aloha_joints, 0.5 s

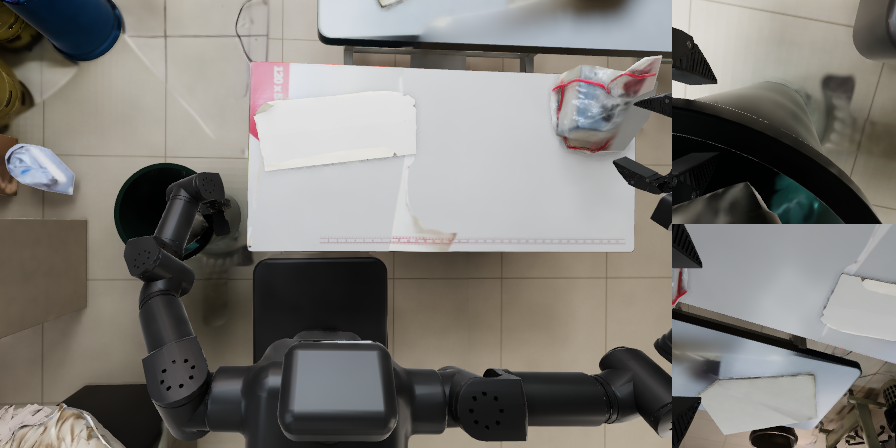R joints -80 -94 51 -80 -14 -28 83, 472 -532 1168, 59 21 -78, 74 25 63, 108. L joints -40 33 -59 -41 -85 -52 -43, 350 393 491, -6 24 -97, -22 95 24, 65. Camera 296 21 1754, 0 -6 -100, 1 -100 6
[-0.706, 0.574, -1.033, -0.710, -1.487, -0.912, -0.755, 0.60, -1.389, -1.637, 0.889, -1.404, -0.242, -0.486, 1.452, 1.00]

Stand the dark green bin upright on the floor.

[-0.656, 0.680, -0.951, -0.940, -1.337, -0.947, -0.955, 0.60, -1.389, -1.637, 0.889, -1.404, -0.242, -0.486, 1.452, 1.00]
